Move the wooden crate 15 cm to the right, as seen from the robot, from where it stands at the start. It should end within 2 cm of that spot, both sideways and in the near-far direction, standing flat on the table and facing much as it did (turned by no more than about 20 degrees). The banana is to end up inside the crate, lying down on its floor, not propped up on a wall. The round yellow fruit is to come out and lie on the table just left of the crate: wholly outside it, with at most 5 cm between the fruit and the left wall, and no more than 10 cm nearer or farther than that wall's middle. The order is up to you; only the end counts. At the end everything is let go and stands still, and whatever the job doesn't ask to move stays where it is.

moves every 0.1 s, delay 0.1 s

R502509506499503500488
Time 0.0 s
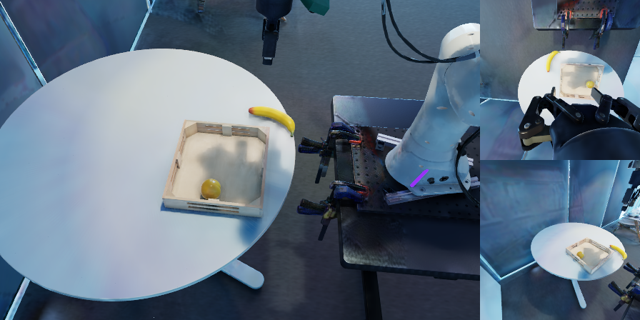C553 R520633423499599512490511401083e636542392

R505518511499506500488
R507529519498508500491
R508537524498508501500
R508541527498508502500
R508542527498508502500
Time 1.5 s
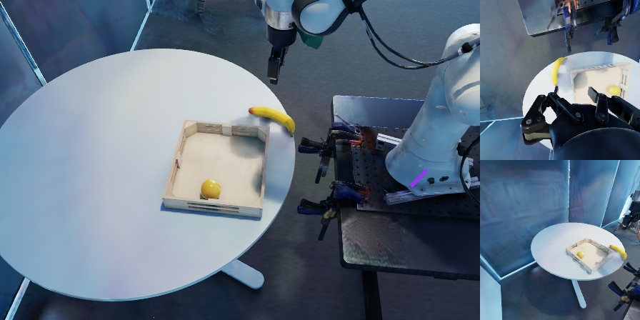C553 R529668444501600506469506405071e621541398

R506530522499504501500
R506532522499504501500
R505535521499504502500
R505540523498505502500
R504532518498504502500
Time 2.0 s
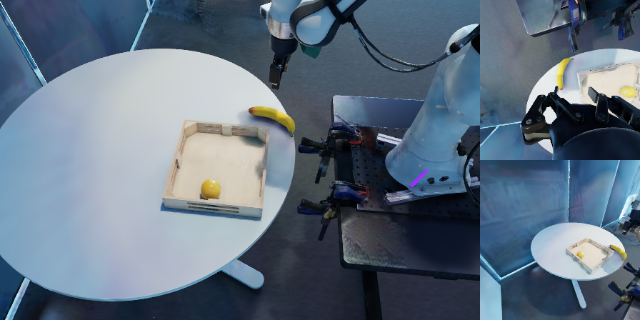C553 R533680452501600505463505407071e612542402

R504534519498505501500
R503536519499505502500
R503541521499506502500
R502533518499504501500
R501535516499504501500
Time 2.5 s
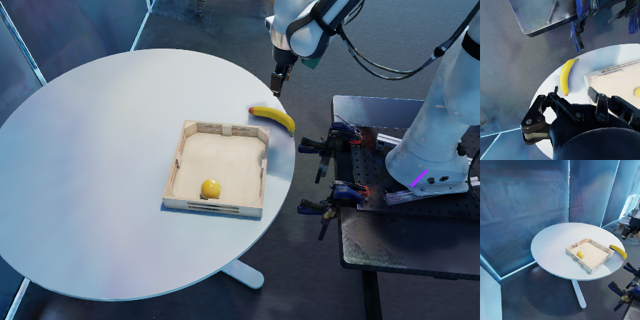C553 R536693457501600503457503410071e602545407

R498533515499504501500
R496532515499504502500
R495530514500504501500
R495526512500503501500
R493521509500503501500
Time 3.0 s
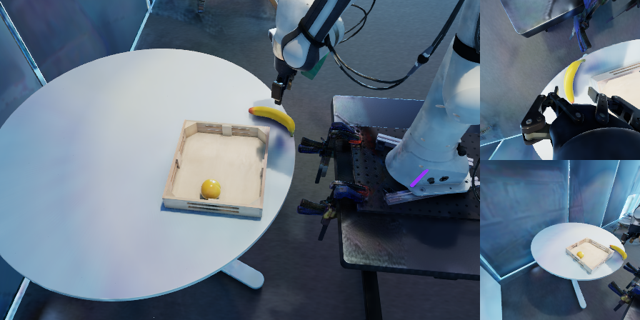C553 R538704460502600501452502412071e592549412

R492517507499503502500
R492514507499503502500
R493512507500503502500
R493511507500503502500
R493511506500503502500
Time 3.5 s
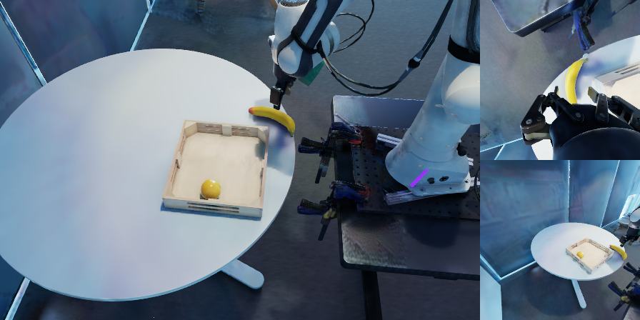C553 R538710460502600500449501414071e587552414

R493510505500502502500
R493507505
R494504506
R494502506
R494501506
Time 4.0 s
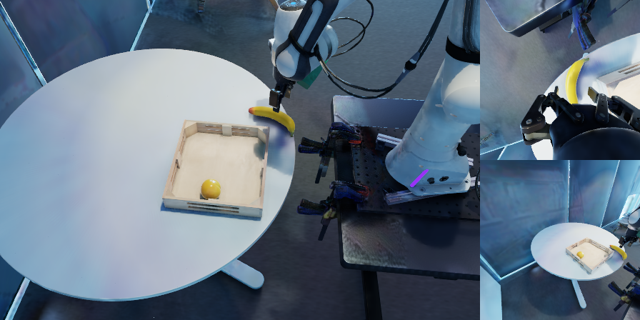C553 R538712460502600500448501415071e585554416

R493501505
R493501505
R495501504
R497501503
R499501502
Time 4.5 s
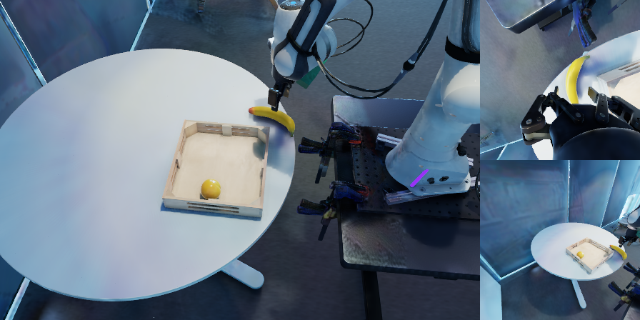C553 R536712461500600500448500415071e585554416

hold
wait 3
R498508499
R497516499
R497524499500499500500
R498528500
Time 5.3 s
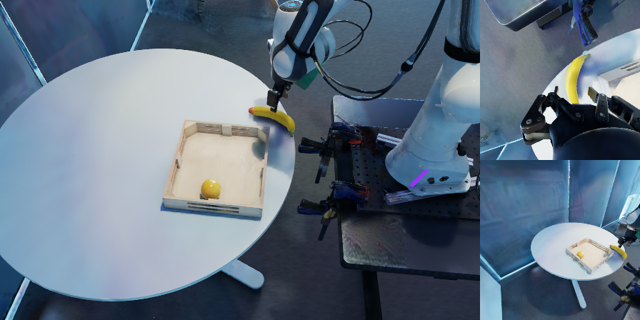C553 R536715461500600500448500415071e583556418

R498528502500498499500
R498524502
R498519503
R498514502
R498512502
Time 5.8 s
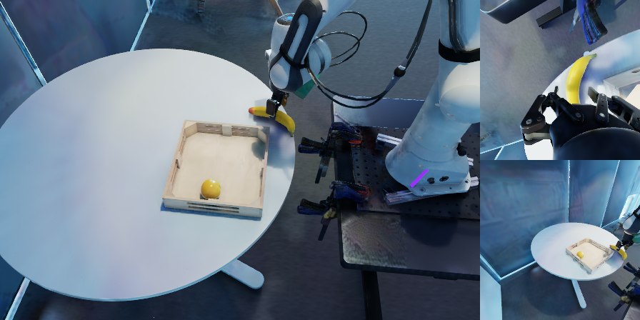C553 R535723461501600500449500414071e577561421

R498510501
R499510501500499500500
R499509501
R499507501
R499504501
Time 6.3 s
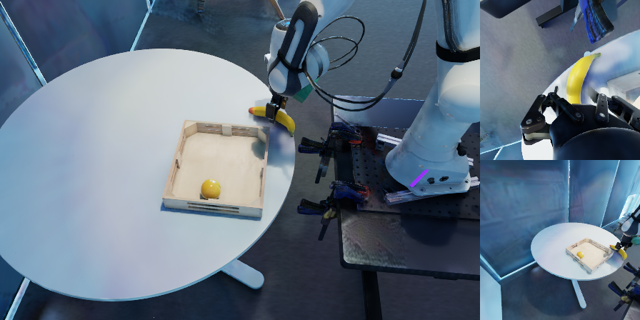C553 R535727461501600500450500414071e575564423

R499502501
hold
hold
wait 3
R500500500500500500460
R500500500500500500460
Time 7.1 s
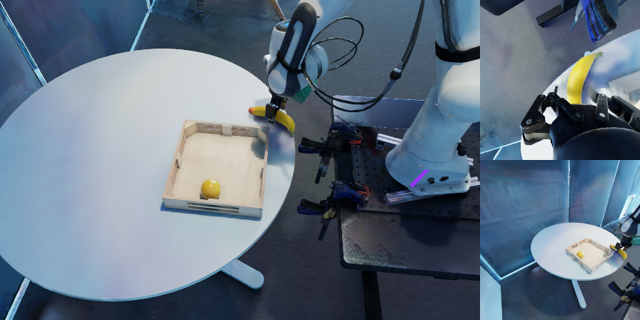C553 R535727461501600500450500413068e575565424

R500500500500500500460
R500500500500500500460
R500500500500500500460
R500500500500500500460
R500500500500500500466
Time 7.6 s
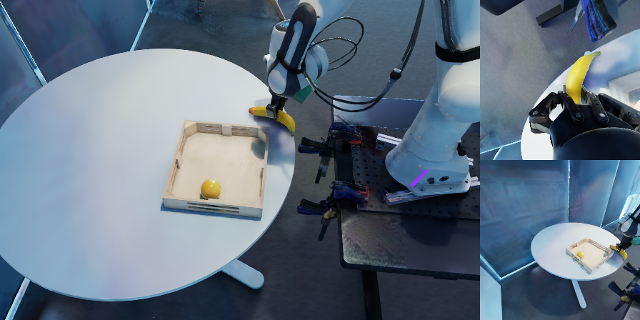C553 R535727461501600500450500414033e575564423

R501500500500500500467
R501500500500500500467
R501500500500500500467
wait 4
R501490500
R501480500
R498460497
R497441494
R490439482
R484444470
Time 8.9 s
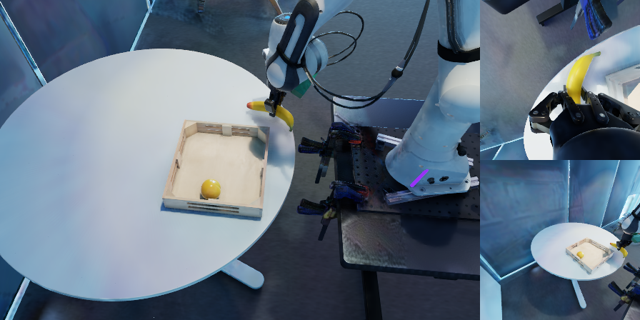C553 R532718463499600501450500413033e578560420

R483456462
R482471458
R481483459
R481490461
R479493462
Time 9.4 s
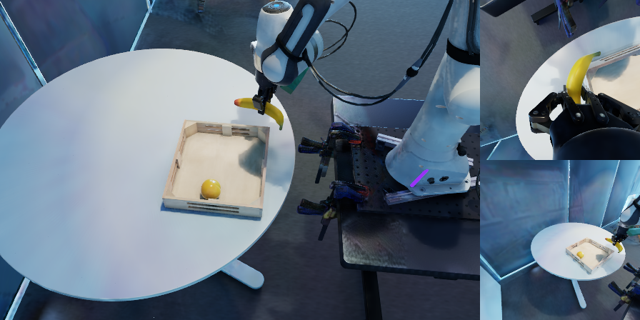C553 R521709449498600500451499413033e582554410

R475493464
R472494465
R469495465
R468497465
R469499466501501497490
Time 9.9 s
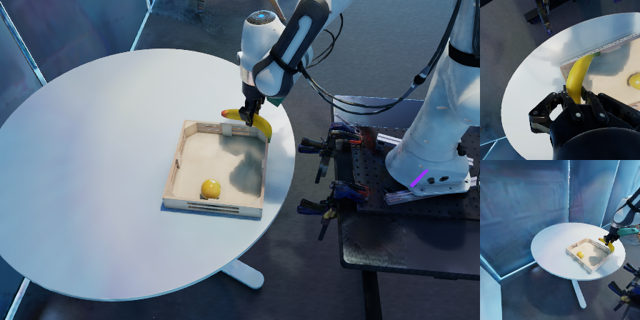C553 R510707435497600499451498413033e580555405

R469505467501501497490
R470511468501501497490
R471515470501501496490
R478524479501501496490
R485529487501501496490
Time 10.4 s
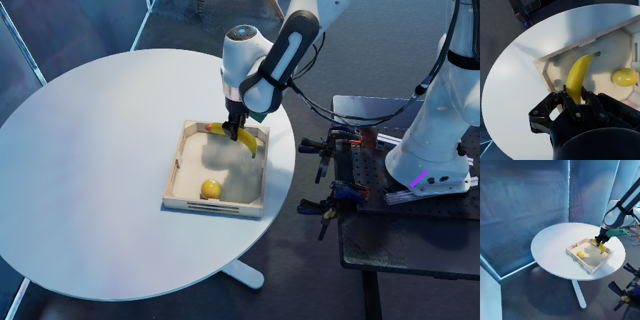C553 R499710423497600499451498413033e574559401

R491531494501501497490
R493528498502501498490
R492523498
R493518498
R494514498
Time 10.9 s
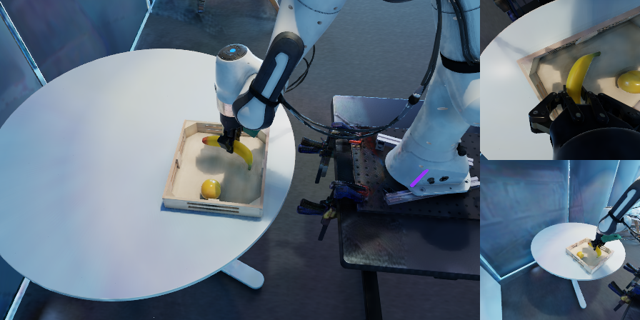C553 R498721421500600499452499413033e566565401

R495511499
R495509499
R496509500
R496509500
R496507499
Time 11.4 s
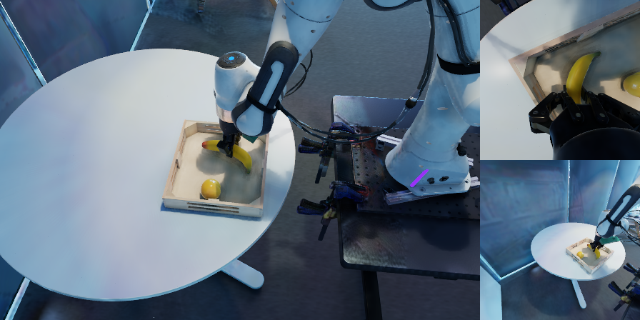C553 R497725421500600500452500412033e564568401

R496504499
R496501499
R496499500
R497499499
R498499499
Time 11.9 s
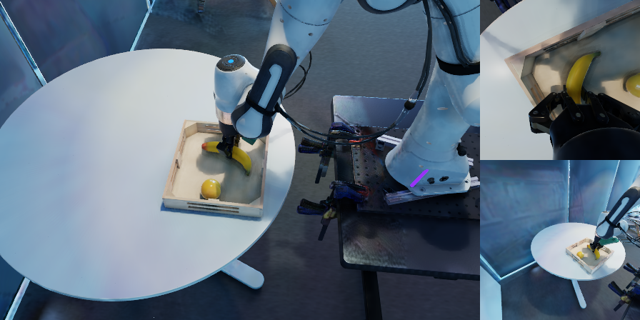C553 R497726421500600500451500413033e563569401

R499500500
hold
hold
hold
hold
